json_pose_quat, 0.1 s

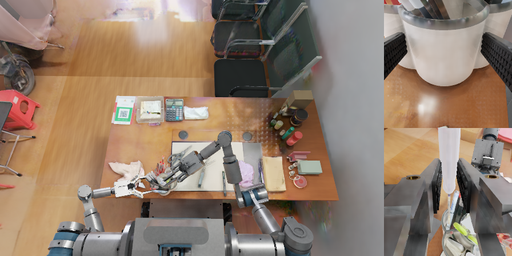R 265 89 258, -44 75 -49, 86 51 1, 15. L 298 182 51, 25 -91 -34, -96 -27 0, 74. Camera 55 -37 1365, 41 0 -91, 1 -100 0
{"right": {"position": [0.265, 0.089, 0.258], "rotation": [0.435, -0.423, -0.753, -0.254], "gripper": 0.015}, "left": {"position": [0.298, 0.182, 0.051], "rotation": [0.347, 0.651, -0.496, 0.458], "gripper": 0.074}}

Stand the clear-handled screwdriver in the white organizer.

{"right": {"position": [0.258, 0.101, 0.257], "rotation": [0.436, -0.424, -0.753, -0.253], "gripper": 0.000}, "left": {"position": [0.298, 0.181, 0.051], "rotation": [0.348, 0.651, -0.496, 0.457], "gripper": 0.055}}
